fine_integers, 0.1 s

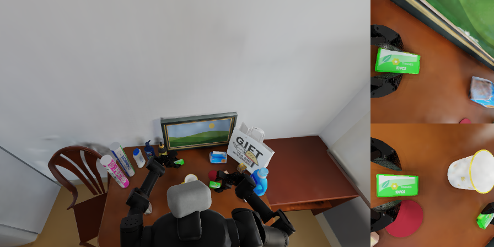R 383 -228 16, 21 49 -85, 95 -31 5, 64. L 603 47 14, 30 -57 -77, -93 -35 -10, 40. Camera -98 2 1296, 67 -3 -74, -7 -100 -3
38273,-22754,1564,-22323,-16441,-6899,6395,60327,4717,1355,21882,-15737,8795,4006

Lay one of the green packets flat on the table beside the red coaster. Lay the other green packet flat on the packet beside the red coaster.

38061,-24003,4319,-22314,-16673,-6539,5390,59720,4121,4042,21742,-15888,8733,0
